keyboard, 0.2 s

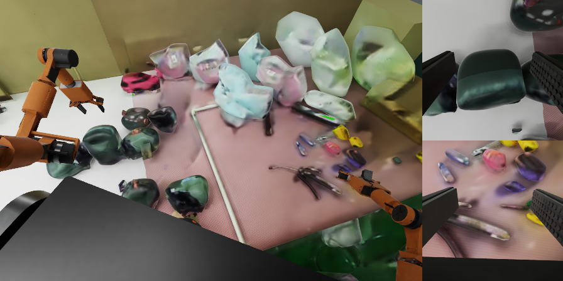R 581 746 395, 24 66 71, 95 0 -33, 73. L -544 669 679, -4 98 22, 99 1 13, 73. Base. Head 20 53. Camera 910, 0 80 61, 100 0 0

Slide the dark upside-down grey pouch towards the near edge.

L> d3 f26 w16 i2 e2 B 0 0 -0.1
